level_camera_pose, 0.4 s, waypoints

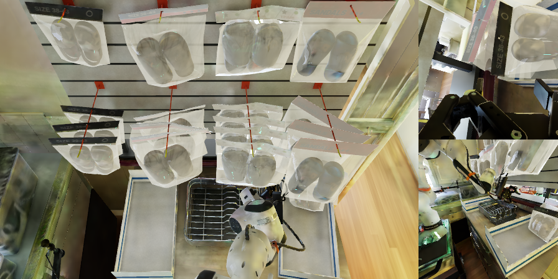R 316 1257 654, 64 39 66, 9 82 -57, 66. Camera 1504, 0 80 59, 100 0 0
R579814413564539566509582443066

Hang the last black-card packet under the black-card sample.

R583832424565555552501567426067
